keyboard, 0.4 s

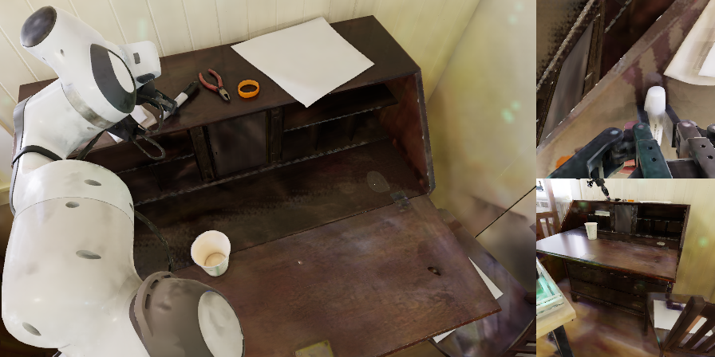R -233 577 588, 26 87 42, -85 0 53, 19. Camera 837, 0 83 56, 100 0 0

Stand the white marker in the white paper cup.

> d2 r49 s16 k2 j2 x19
